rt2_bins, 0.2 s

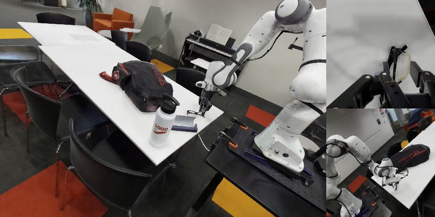R 404 -119 35, -16 8 -98, -78 60 18, 32. Camera 176 840 624, 40 -72 -57, -76 -61 23

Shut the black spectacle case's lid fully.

0 128 128 128 128 128 128 158
